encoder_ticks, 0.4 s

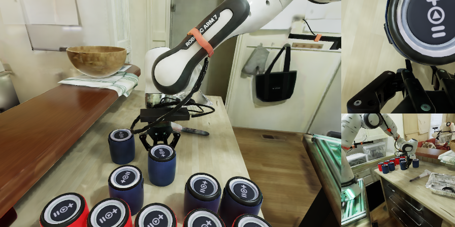R joints 11 41 4 -99 18 132 56, 602 206 30, -18 25 -95, 83 56 -1, 23. Camera 372 624 440, 38 -80 -45, -89 -45 4
2169,2516,2091,923,2254,3548,2684,23

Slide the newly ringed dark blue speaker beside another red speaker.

2219,2463,2105,824,2292,3631,2770,22
